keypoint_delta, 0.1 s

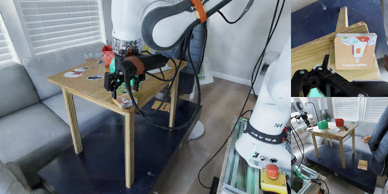R -71 323 546, -9 99 11, -81 0 -58, 87. Camera 361, 0 52 85, 100 -1 0

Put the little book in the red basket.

R498527506498499502499500501
